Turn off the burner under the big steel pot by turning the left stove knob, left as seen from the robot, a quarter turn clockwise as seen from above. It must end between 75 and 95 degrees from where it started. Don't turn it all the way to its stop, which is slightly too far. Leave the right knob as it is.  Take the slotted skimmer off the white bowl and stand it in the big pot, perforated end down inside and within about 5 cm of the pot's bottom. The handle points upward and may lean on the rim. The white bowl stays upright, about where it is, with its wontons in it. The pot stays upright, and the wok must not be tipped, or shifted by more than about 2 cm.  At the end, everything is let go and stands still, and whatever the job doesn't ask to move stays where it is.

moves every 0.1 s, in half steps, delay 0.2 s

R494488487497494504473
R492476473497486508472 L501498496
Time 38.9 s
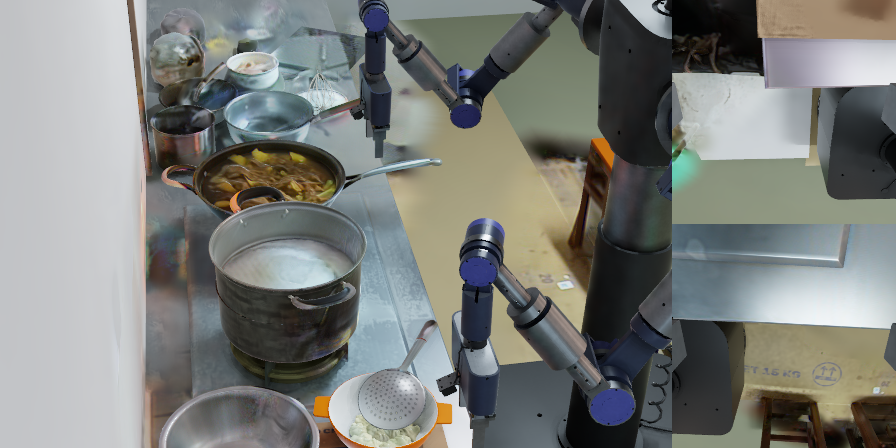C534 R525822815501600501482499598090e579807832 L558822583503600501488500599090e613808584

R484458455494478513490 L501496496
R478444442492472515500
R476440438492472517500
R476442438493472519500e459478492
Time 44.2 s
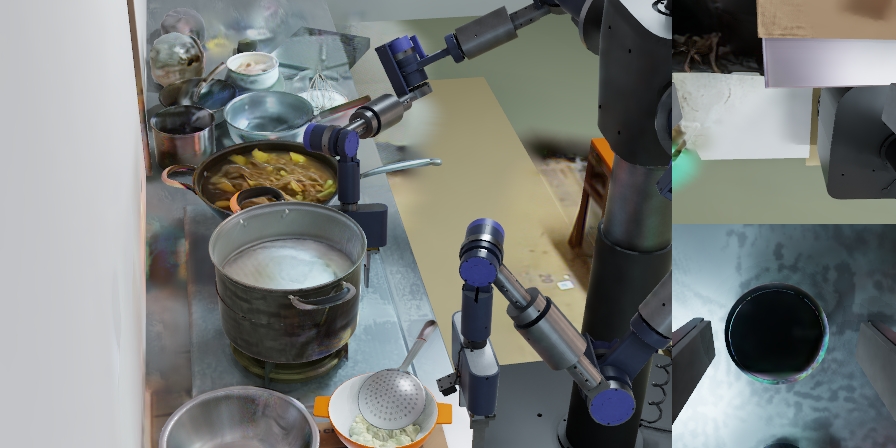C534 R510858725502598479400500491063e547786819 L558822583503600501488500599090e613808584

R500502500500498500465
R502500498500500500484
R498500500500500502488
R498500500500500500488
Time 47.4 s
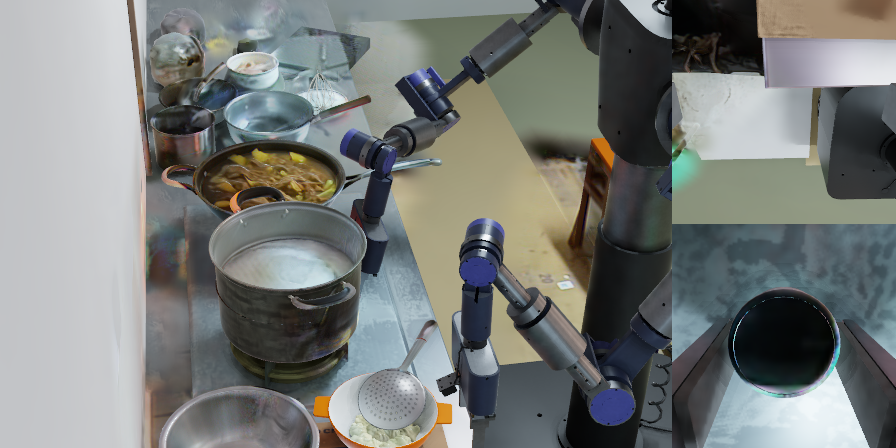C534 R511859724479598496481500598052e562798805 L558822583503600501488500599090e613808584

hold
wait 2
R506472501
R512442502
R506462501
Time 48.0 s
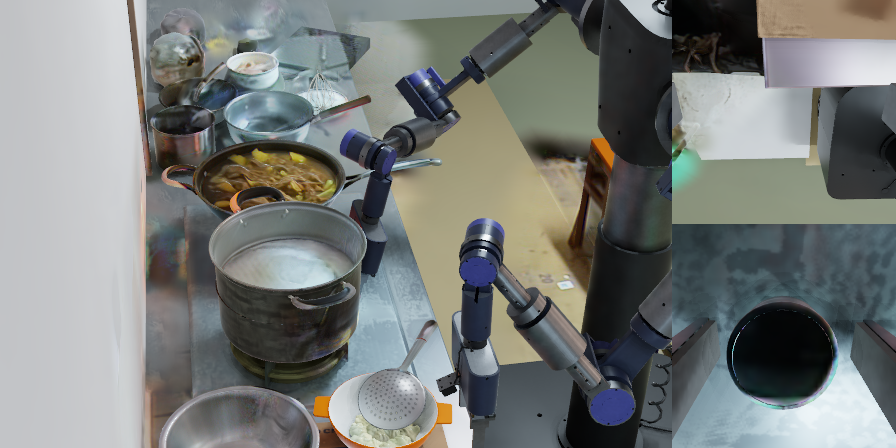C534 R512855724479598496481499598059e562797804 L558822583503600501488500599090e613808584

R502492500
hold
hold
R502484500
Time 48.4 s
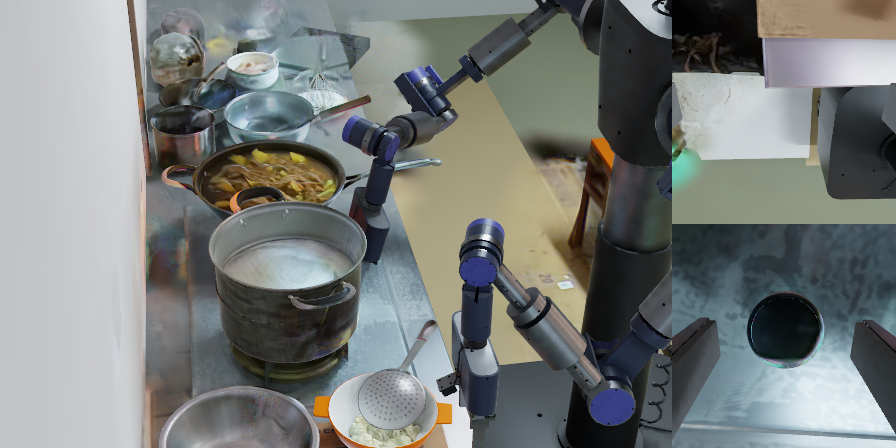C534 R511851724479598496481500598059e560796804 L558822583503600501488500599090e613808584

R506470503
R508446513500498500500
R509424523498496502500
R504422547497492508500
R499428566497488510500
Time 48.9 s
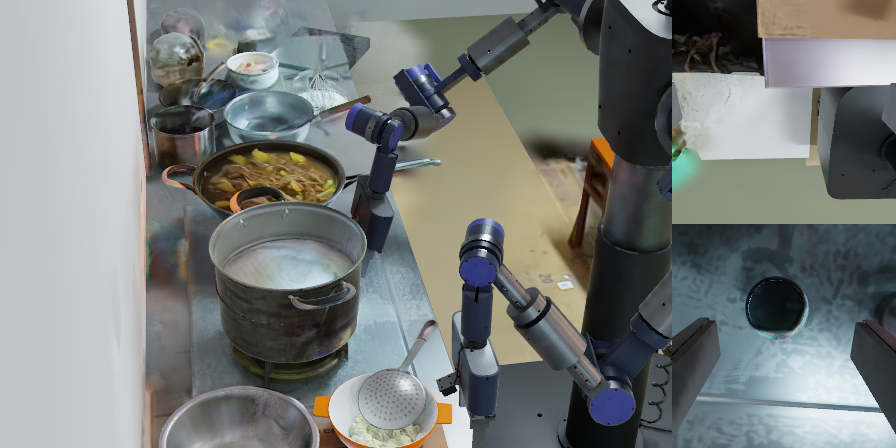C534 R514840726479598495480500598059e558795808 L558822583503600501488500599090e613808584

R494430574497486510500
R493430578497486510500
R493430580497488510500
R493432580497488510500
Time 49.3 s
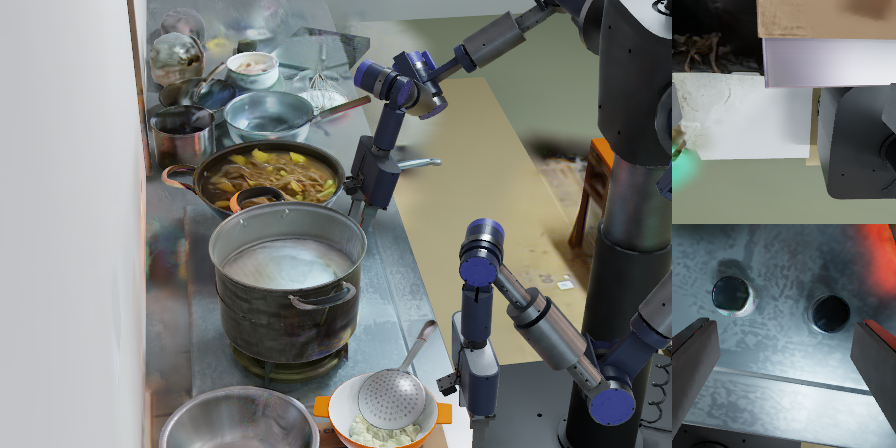C534 R513824741472595490469501595059e555793821 L558822583503600501488500599090e613808584

R495432580496488512500
R495430580496488512500
R493434576497486510500
R494436572497488510500
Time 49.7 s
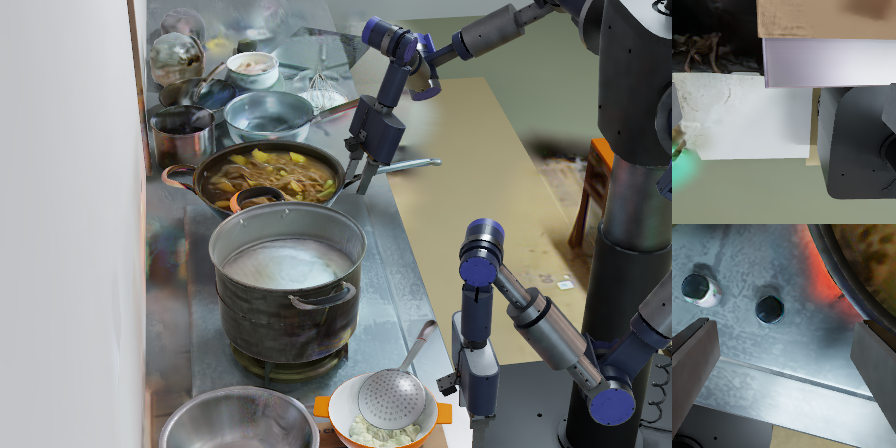C534 R512808758466593484460501592059e553789837 L558822583503600501488500599090e613808584

R497454552499492506500
R497474534499496504500
R498488516
R499498504
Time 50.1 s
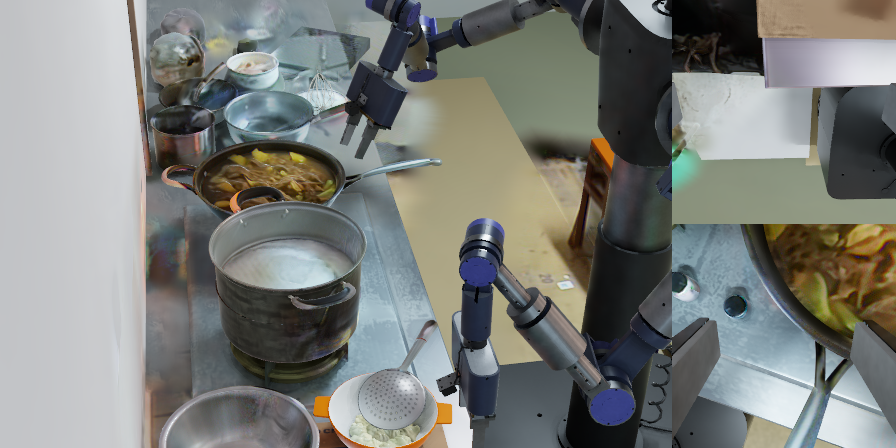C534 R511798769463591480453500588059e553786847 L558822583503600501488500599090e613808584

hold
hold
L495500505500504500500e498500502
L481498522499514504500e492496503
L461496545499526508500e483492504
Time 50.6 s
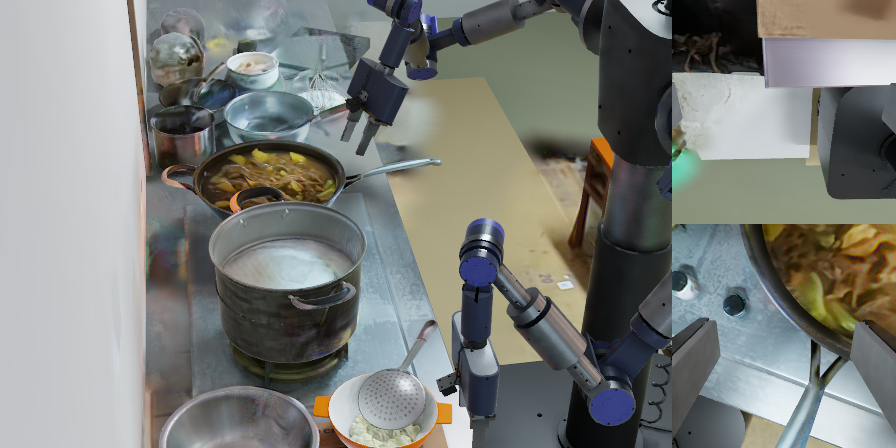C534 R511798770462590480454500589059e553785849 L558822583503600501489500599090e612807584

L444494567497538510500e473486506
L435492588497550510500e465482507
L432492608496558512500e458478510
L434494626496566514500e456476512
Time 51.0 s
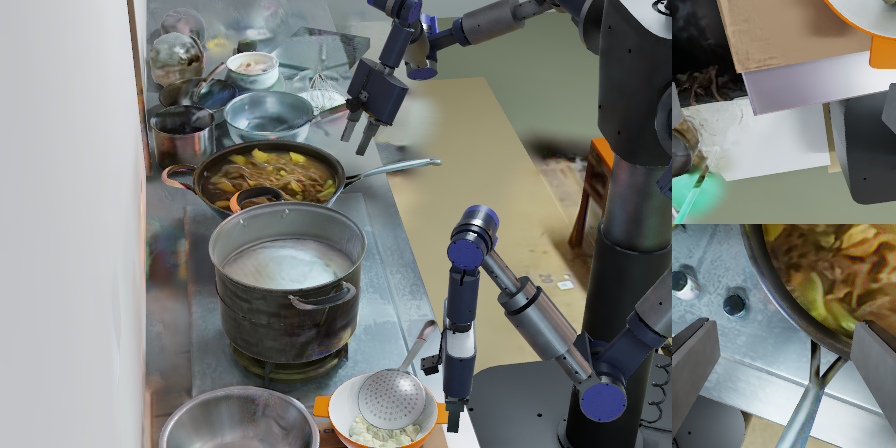C534 R511798770462590480454500589059e553785849 L547821596497600499518502598090e607805585

L442500641494570511500e451472515
L455506649493572509500e449468517
L471514651491576509500e449466519
L487524650489576507500e451464521
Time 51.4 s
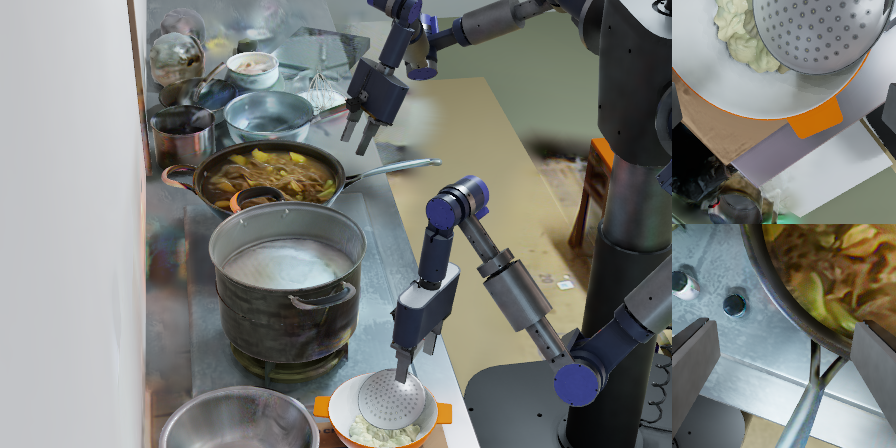C534 R511798770462590480454500589059e553785849 L535822626488599499565509575090e597799588

L502534642490572503500e453464522
L515544627488568500500e455464522
L525552611488564500500e458464522
L532556591488560498500e463466521
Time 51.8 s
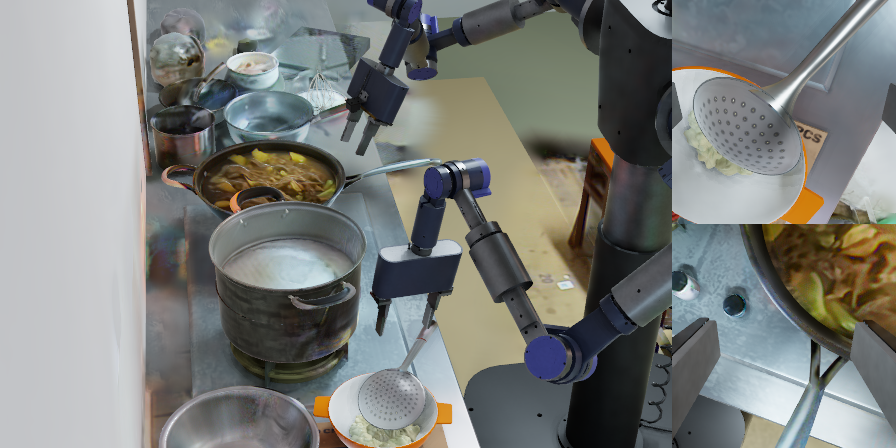C534 R511798770462590480454500589059e553785849 L535829657485599499595515527090e587791593

L533558569486552498500e467468520
L531556551486544498500e471470520
L527552536488538496500e477476517
L521544525490530497500e482480514
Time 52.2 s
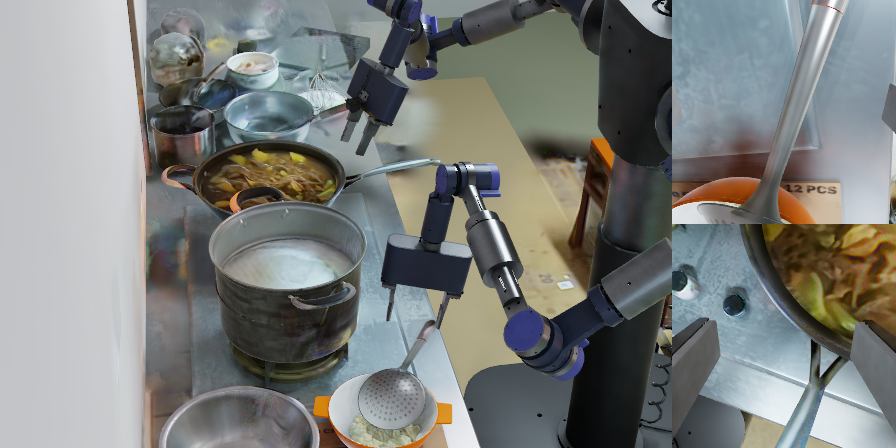C534 R511798770462590480454500589059e553785849 L542842673486599496598514485090e580785597

L516532514494520497500e487486508
L509518507496510499500e494492503
L502506502e498496502
hold
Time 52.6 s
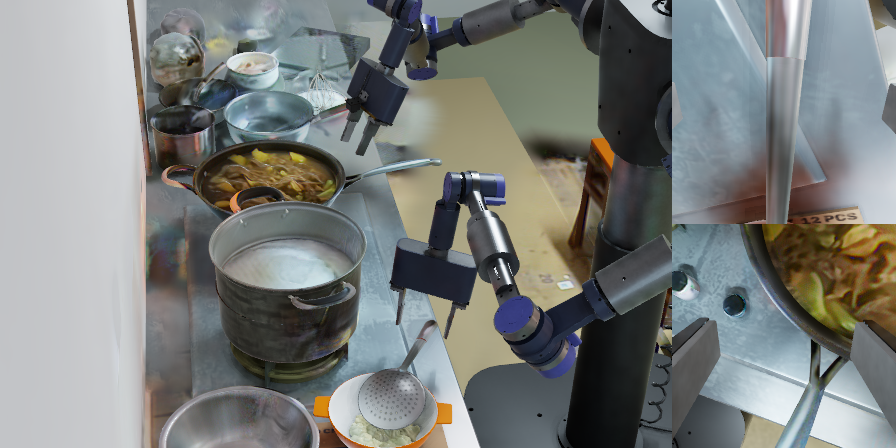C534 R511798770462590480454500589059e553785849 L545849677487599493594511469090e577782599

hold
hold
hold
L496510497501500496460
L495522495499500492460
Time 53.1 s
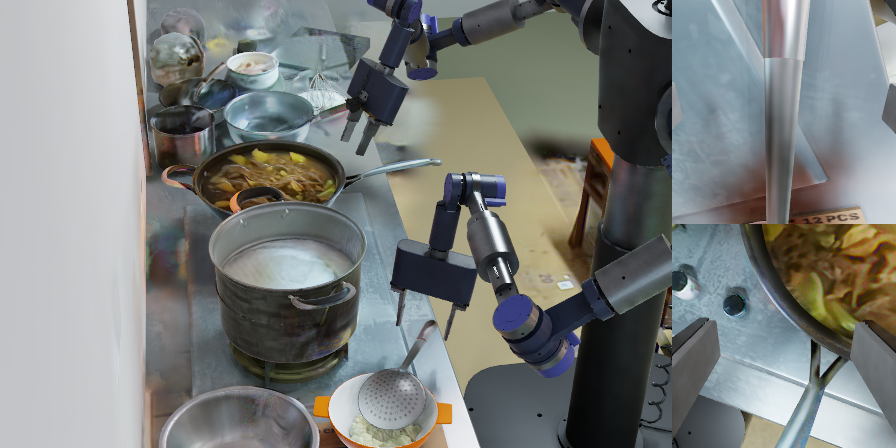C534 R511798770462590480454500589059e553785849 L545849677486599492594511468090e577781600

L495526495497500492474
L496520497497500494490
L496520497499500494500
L498524498499500494500
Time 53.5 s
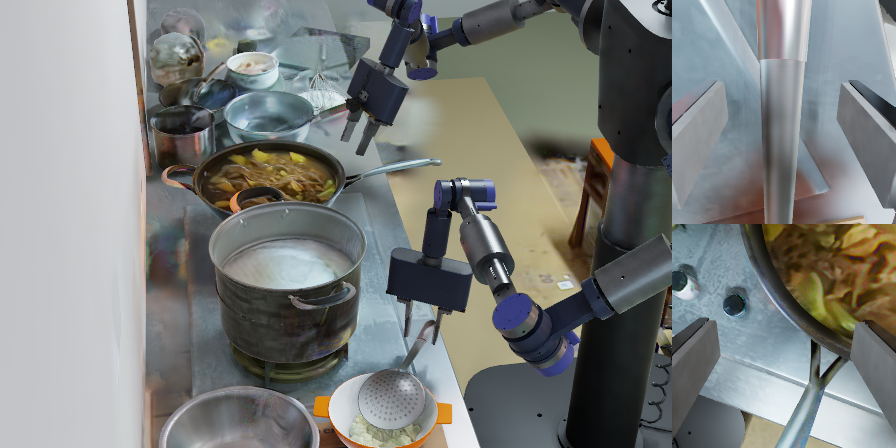C534 R511798770462590480454500589059e553785849 L544854676492599491595505468046e577781601

L498526498497500495500
L500516500
L500512500
L498518498501500496500
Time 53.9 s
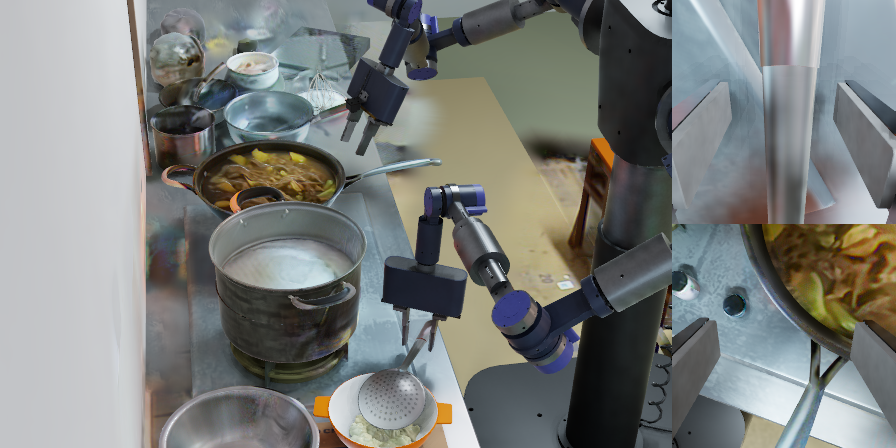C534 R511798770462590480454500589059e553785849 L543858676495599490595502468045e577781602

L500516498
L502508500
L500504500500500500460
L500502500500500500460
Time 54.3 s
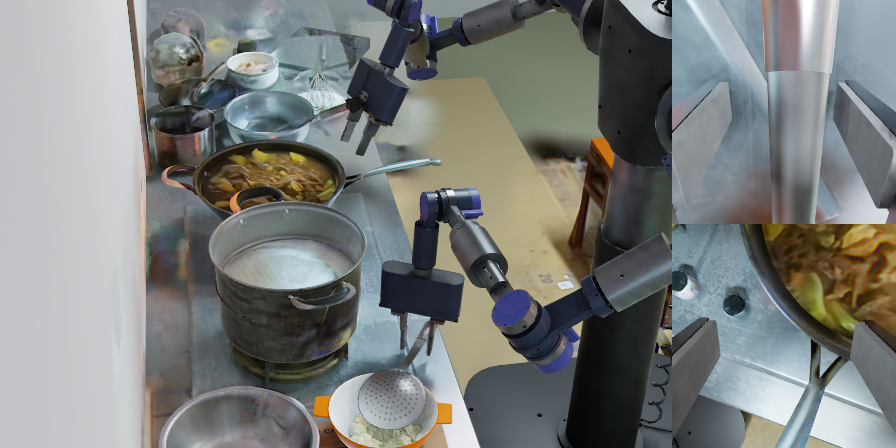C534 R511798770462590480454500589059e553785849 L543860676496599490595500468045e577781603

L500500500500500500475
L500500500500500500479
L502500500500500500479
L500500500500500500479
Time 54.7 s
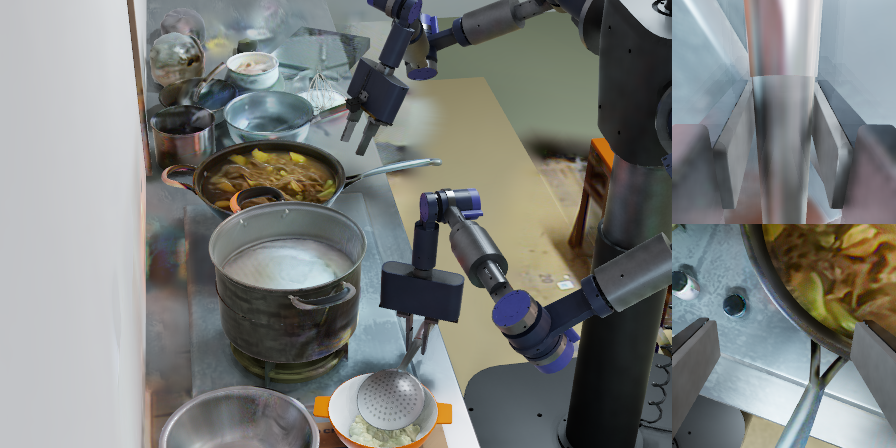C534 R511798770462590480454500589059e553785849 L543860676496599490595500468023e576781603

L500490500
L500478500
L498454502
L499434504
L496414512502494502490
L494402517506490503490
L492400525508490503490
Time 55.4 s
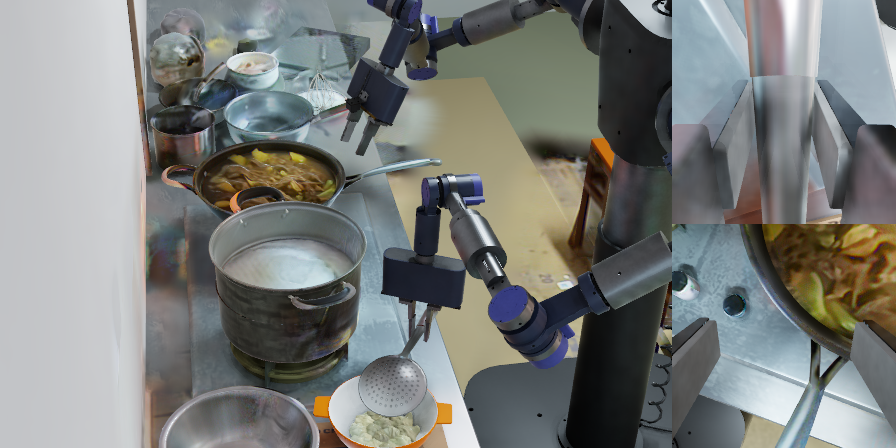C534 R511798770462590480454500589059e553785849 L544848677497599490595500470023e574778604

L490402531506488503490
L486406540508486503490
L485408546510484503490
L481414552510480503490
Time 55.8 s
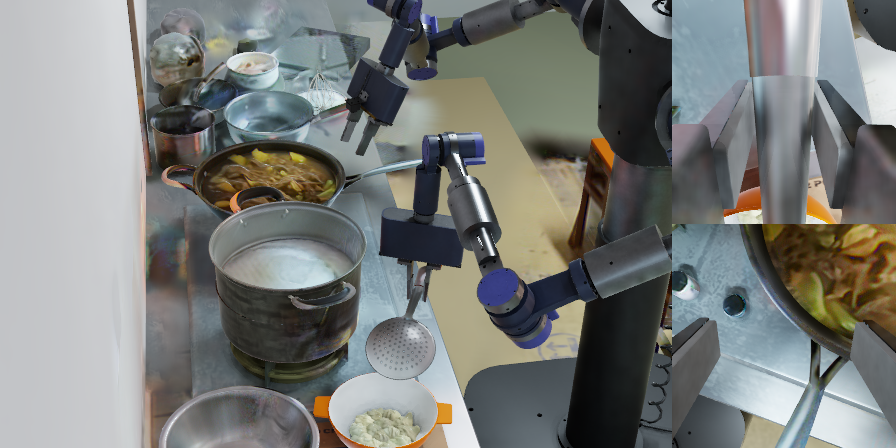C534 R511798770462590480454500589059e553785849 L541827684496600495598503480023e569771608

L478418559512478504490
L473422565514476504490
L467426566516472504490
L460430567515472506490
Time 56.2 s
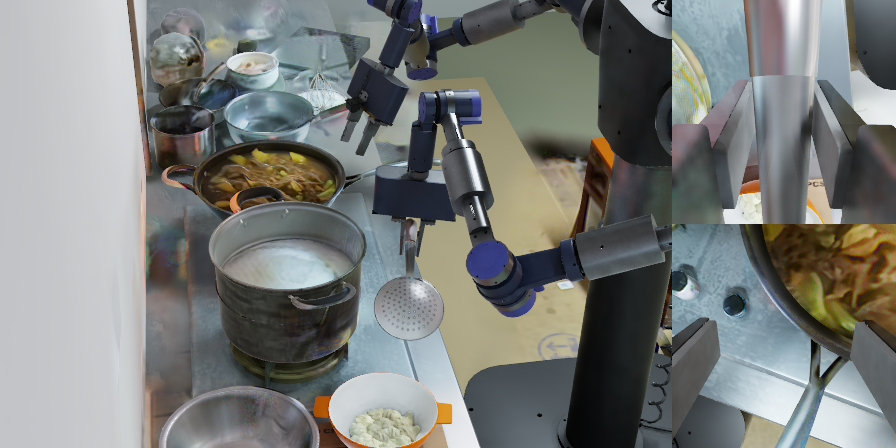C534 R511798770462590480454500589059e553785849 L536807698493600504600507500023e565762618

L456434567515472506490
L451434564516472504490
L443436559516472504490e485440532
L437434548513472506490e485434524
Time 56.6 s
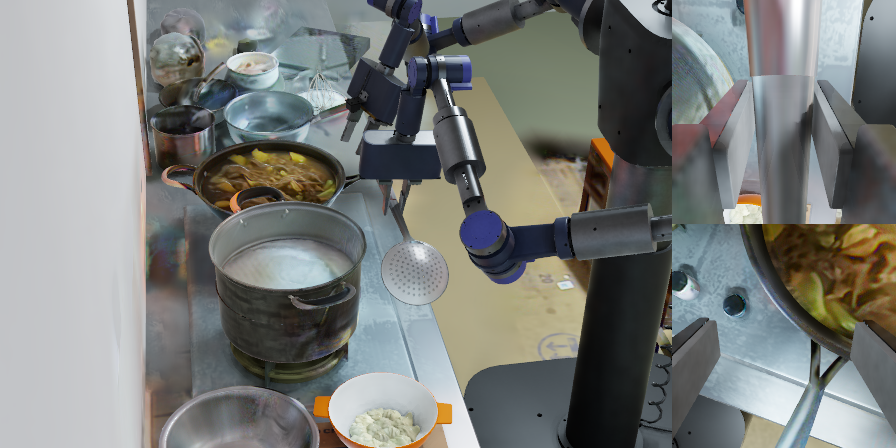C534 R511798770462590480454500589059e553785849 L526793712487598514597509524023e563752627

L430432539513474506490
L428434526514474504490
L426432512514474504490
L423430499513476506490e487440494
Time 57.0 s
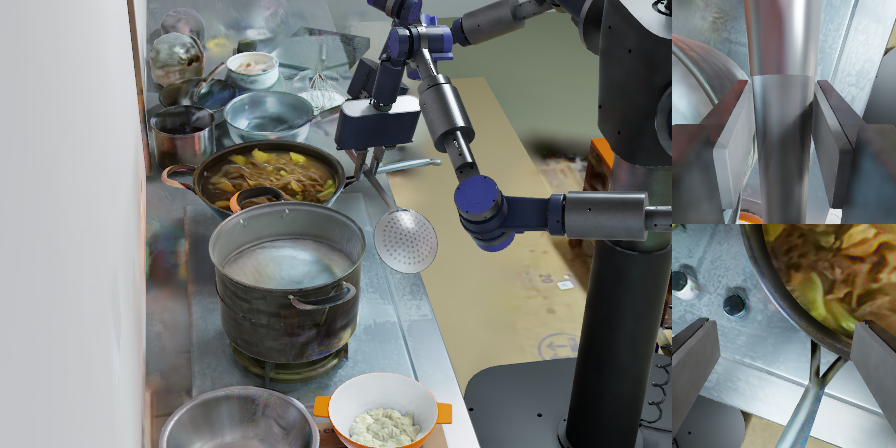C534 R511798770462590480454500589059e553785849 L512781718482596519590509542023e561741631

L423432489513476506490e486438488
L424430477512476504490
L427430470512476504490
L430430464511478506490
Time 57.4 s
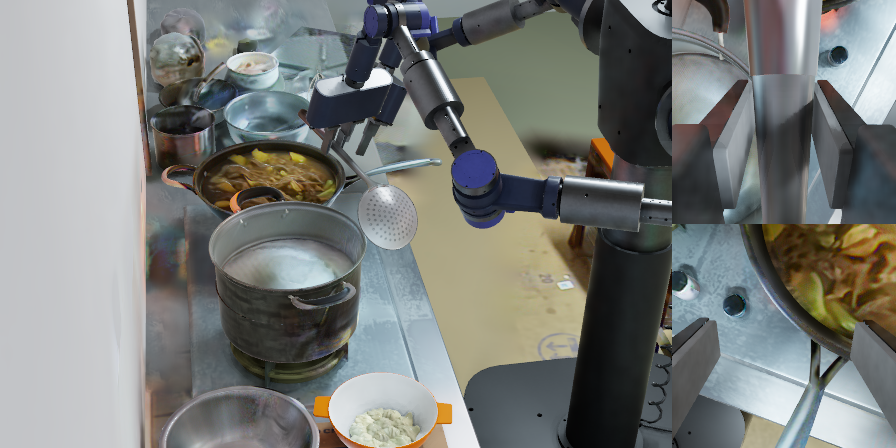C534 R511798770462590480454500589059e553785849 L496767717474593524581507559023e558730631

L433434460510480503490
L436434455510482503490
L438432451510484503490e495446479
L439432447508484503490e499442482
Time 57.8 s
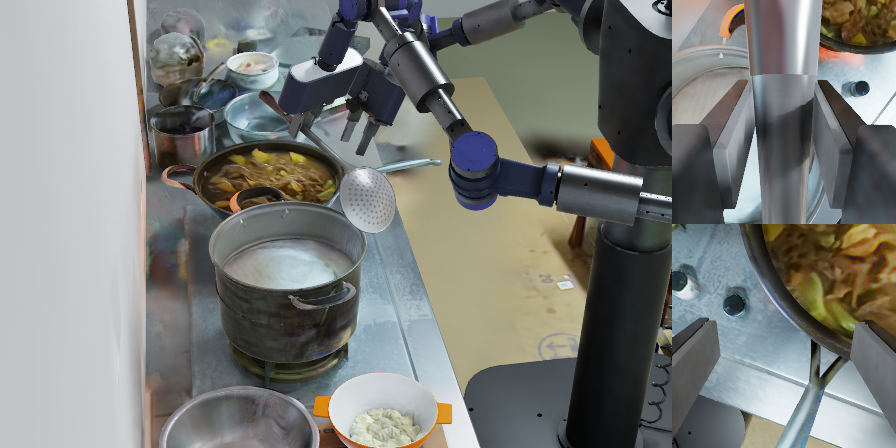C534 R511798770462590480454500589059e553785849 L481752708467591527570504571023e557720628

L439432445508484503490
L453448457506488501490
L468462469504492501490
L486480486
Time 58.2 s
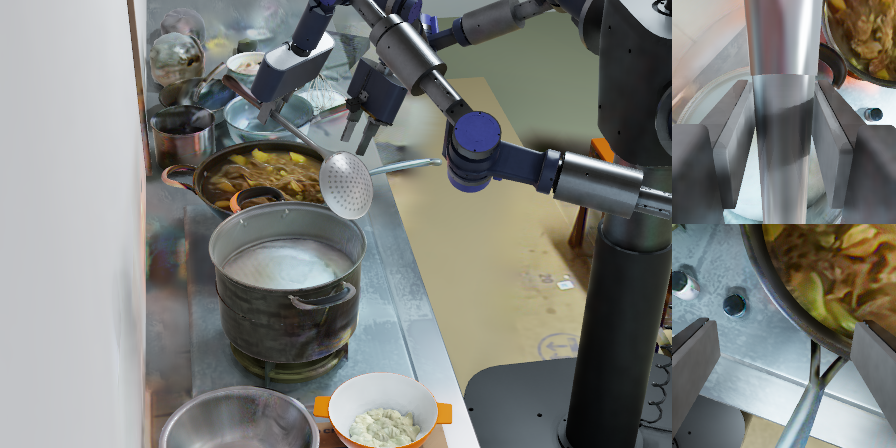C534 R511798770462590480454500589059e553785849 L468740696463589528561501579023e557711625

L498494498
hold
hold
L493516507502504502490e499514496
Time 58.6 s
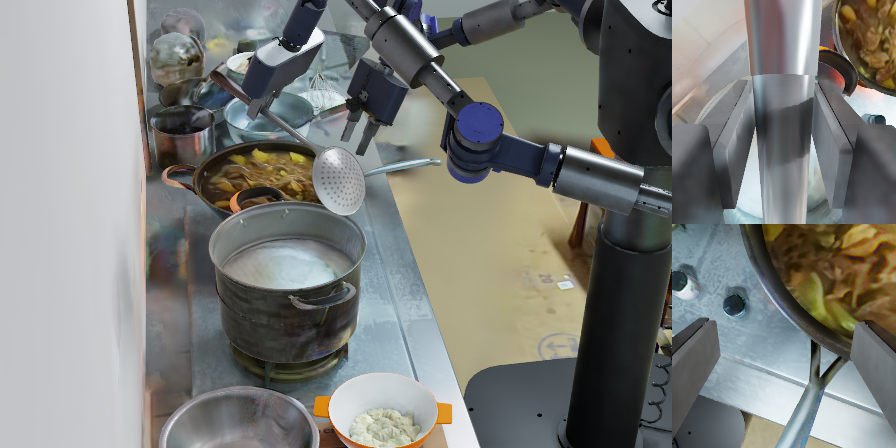C534 R511798770462590480454500589059e553785849 L467737695462588528560500580023e557710625

L480562526507512505490e493548491
L468616544511522508490e491586489
L464658554515526510490e498616486
L472676557518526513490e505634480
L485680550518526515490e515638476
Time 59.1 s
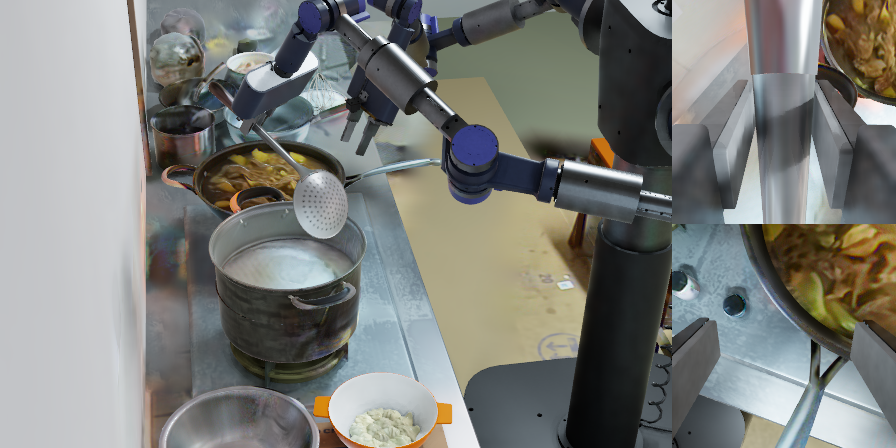C534 R511798770462590480454500589059e553785849 L461758705461583541572499570023e557724623

L496662540518520515490e523626477
L502626527514512512490e525600479
L504578513507506507490e518560488
L503530505e507522495
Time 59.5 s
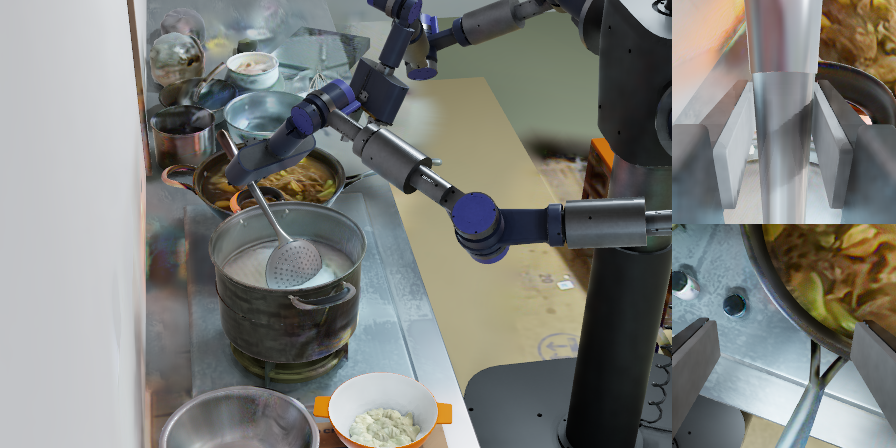C534 R511798770462590480454500589059e553785849 L459793714461572557582499557023e559747619

L500504500
hold
hold
hold
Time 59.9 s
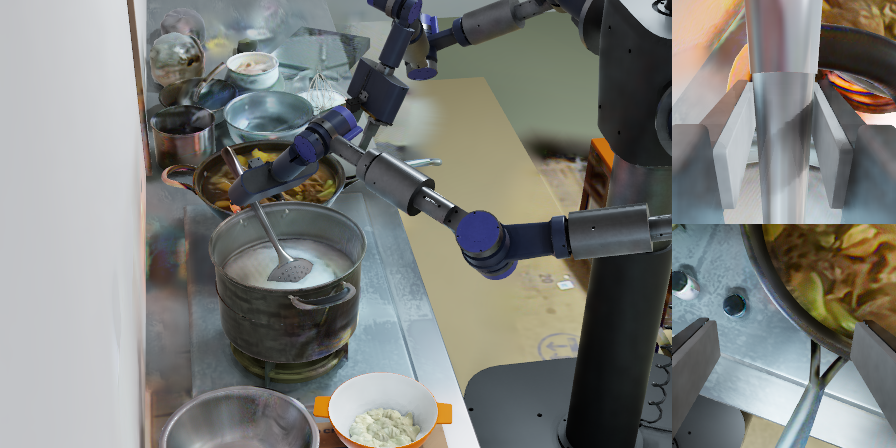C534 R511798770462590480454500589059e553785849 L459796714461571558583500556023e561753618

L505508493498500498490
L510516485494500497490
L510520483492500497490
L507514491
L508512489497500495490
L510516483495500495490
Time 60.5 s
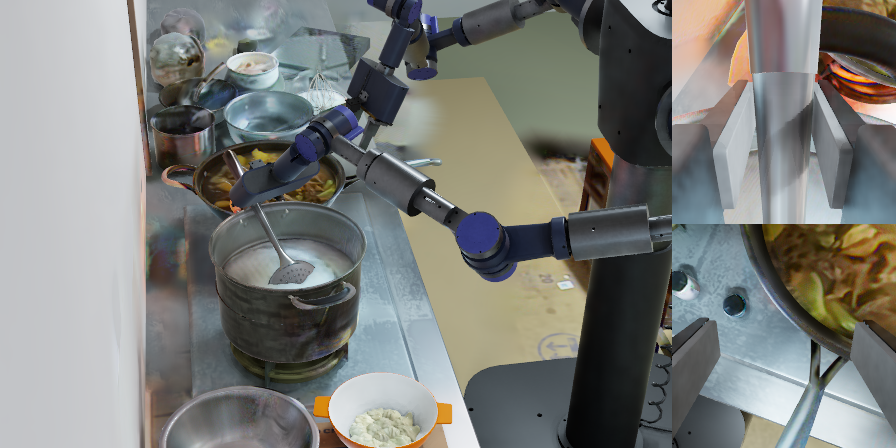C534 R511798770462590480454500589059e553785849 L461798712462574556583501556023e561753617

L511516481492500497490
L510516483494500497490
L510516483495500495490
L513518482495500495490
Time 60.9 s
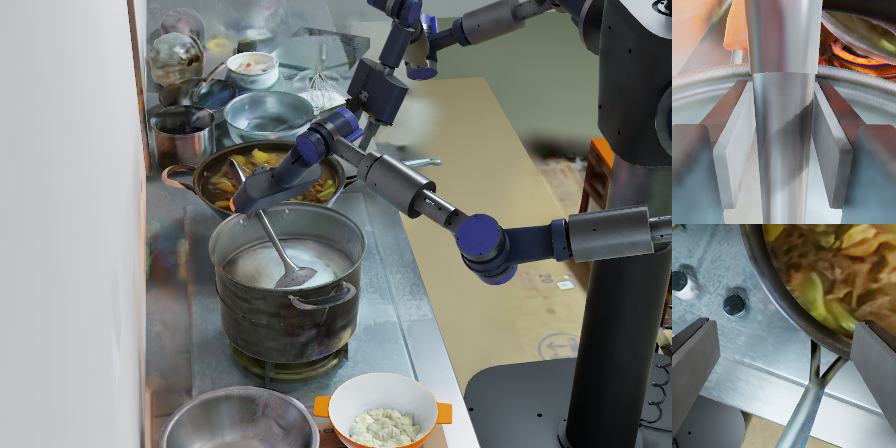C534 R511798770462590480454500589059e553785849 L463800709464577553583501556023e561753616

L510516483494500497490
L506512489
L507510491496500497490
L510512489
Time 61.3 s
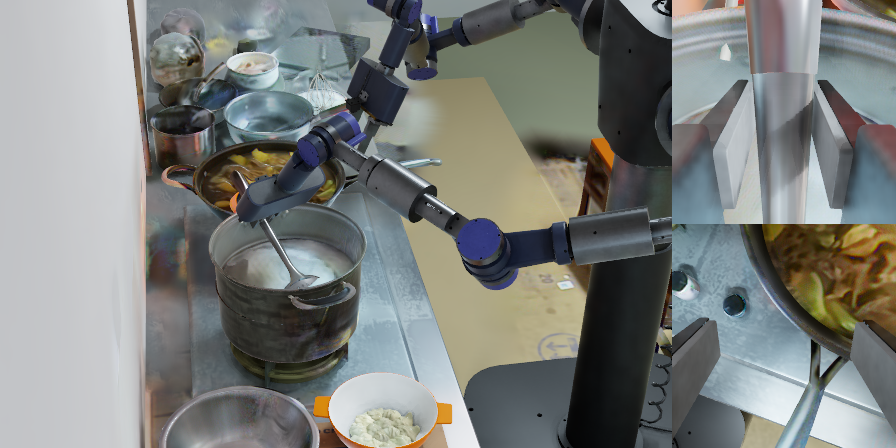C534 R511798770462590480454500589059e553785849 L465804705466580550583501556023e561754614

L505506493
L501504496498500498523
L500502498500500500523
L500500498500500500513
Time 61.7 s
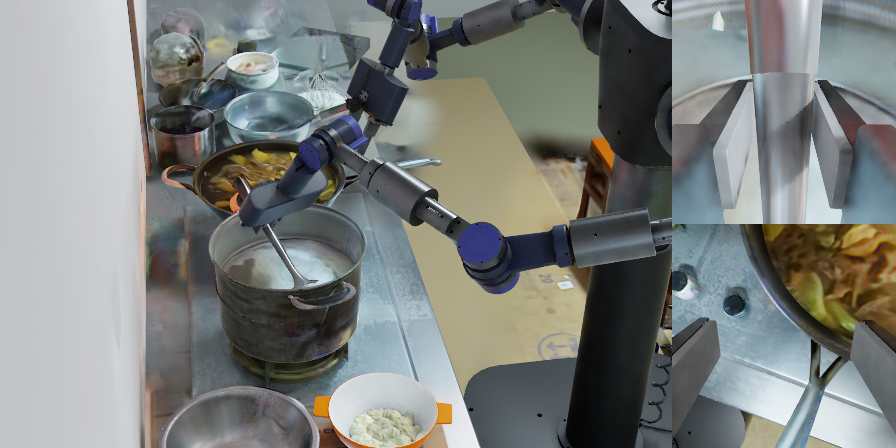C534 R511798770462590480454500589059e553785849 L466806703467581548583500556038e561755613

hold
hold
hold
L510472483
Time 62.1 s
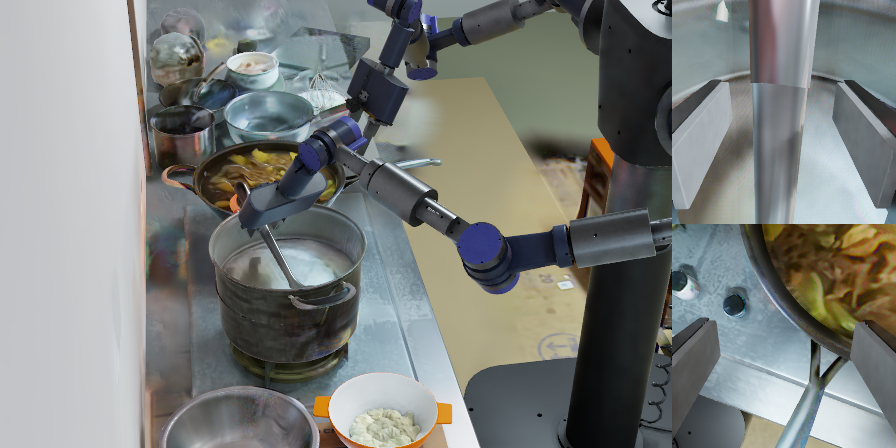C534 R511798770462590480454500589059e553785849 L466806703467581548583500556045e561755611

L523444467
L512464475
L501492492
hold
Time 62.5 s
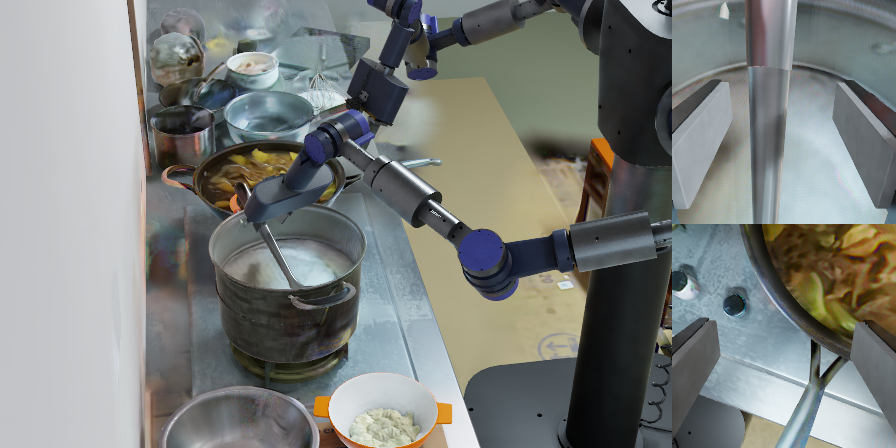C534 R511798770462590480454500589059e553785849 L469799699467581548583500556045e561755608

hold
hold
L503488494500500500516
L508474489500500500516
L513452482
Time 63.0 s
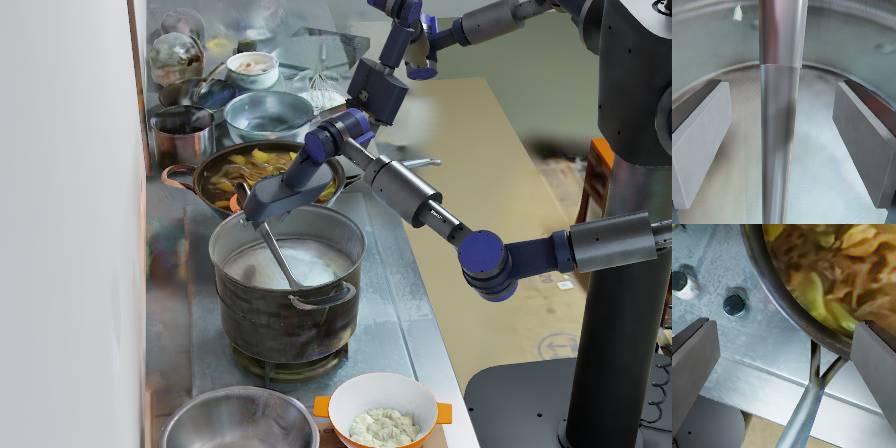C534 R511798770462590480454500589059e553785849 L470798699467581548583500556059e561754606

L516434474
L516428470
L516428470
L511448477
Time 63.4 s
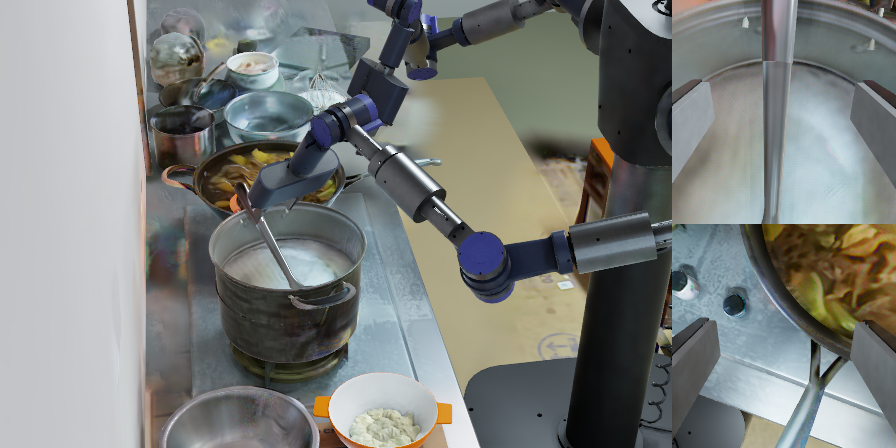C534 R511798770462590480454500589059e553785849 L473785693467581548583500556061e560751601

L508466487
L505482495
L500494498
hold
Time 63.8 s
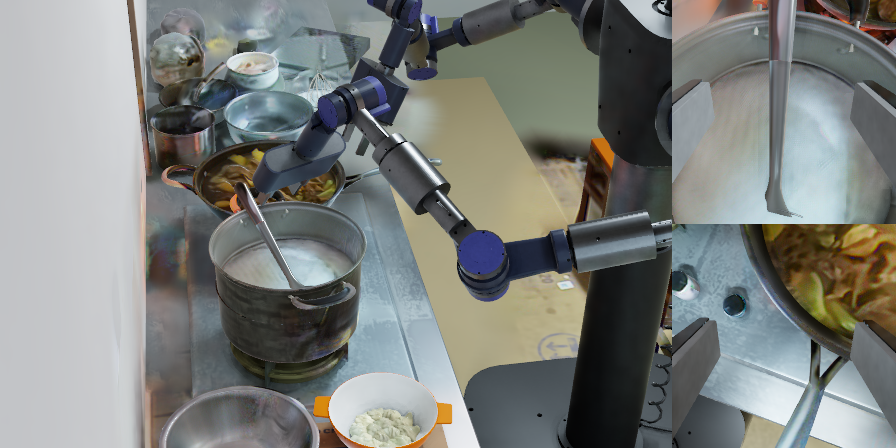C534 R511798770462590480454500589059e553785849 L475778691467581548583500556061e559749598

hold
hold
hold
hold
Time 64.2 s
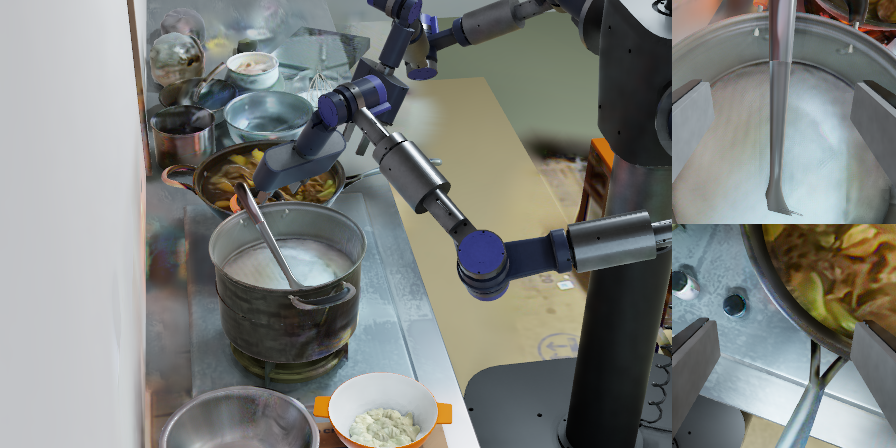C534 R511798770462590480454500589059e553785849 L475778691467581548583500556061e559749598

hold
hold
hold
hold
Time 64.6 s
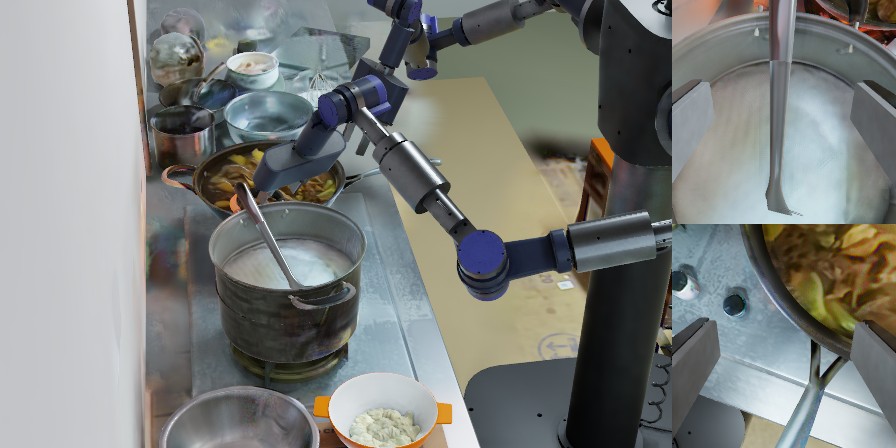C534 R511798770462590480454500589059e553785849 L475778691467581548583500556061e559749598

hold
hold
hold
hold
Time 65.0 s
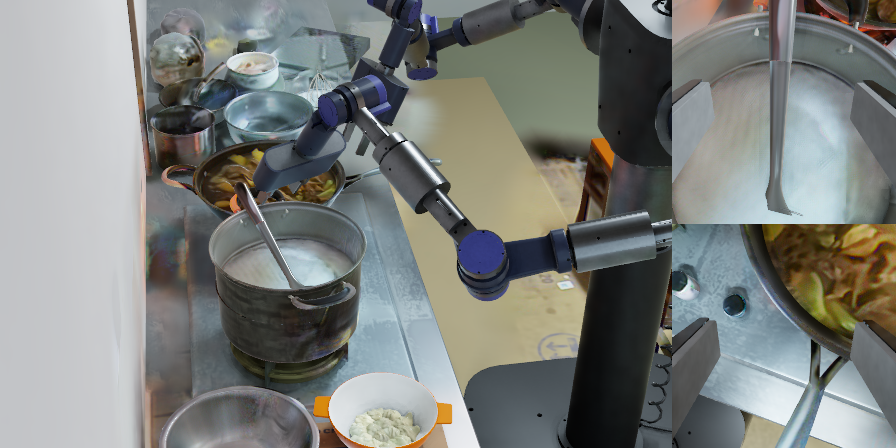C534 R511798770462590480454500589059e553785849 L475778691467581548583500556061e559749598

done
